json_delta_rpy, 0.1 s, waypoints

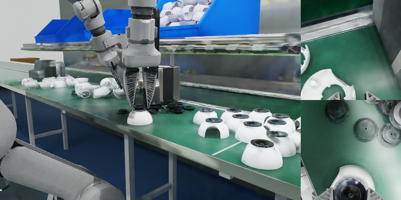R 418 -133 59, 8 16 -98, 91 -42 0, 38. L 586 174 56, 44 3 -90, -21 -97 -14, 27. Camera -73 -722 224, 66 73 -20, 74 -67 -1

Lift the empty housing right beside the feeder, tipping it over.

{"right": {"position": {"x": -0.2, "y": 0.1, "z": -2.1}, "rotation": {"roll": 0.3, "pitch": 0.3, "yaw": 0.3}, "grip": 0.27}, "left": {"position": {"x": 4.2, "y": -0.4, "z": -9.8}, "rotation": {"roll": 0.1, "pitch": -0.1, "yaw": 0.0}, "grip": 0.22}}
